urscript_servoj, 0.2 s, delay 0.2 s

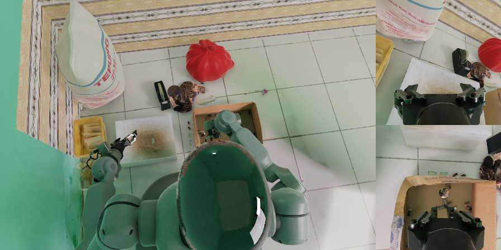R joints -43 69 -10 88 -58 -26 -76, 419 -84 129, 13 14 -98, 98 15 15, 20. L joints 91 -63 -40 -108 -63 34 -12, 390 326 205, 68 -14 -72, 27 -87 42, 97. Camera 12 58 1509, 31 -2 -95, -2 -100 2
servoj([-0.7442, 1.2066, -0.1719, 1.5332, -1.0053, -0.4586, -1.3272]) # right
rq_move(201) # right
servoj([1.5879, -1.1027, -0.6984, -1.8858, -1.1029, 0.5900, -0.2100]) # left
rq_move(0) # left

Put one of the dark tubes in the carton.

servoj([-0.7252, 1.2665, -0.1805, 1.3418, -1.0131, -0.4474, -1.2527]) # right
rq_move(255) # right
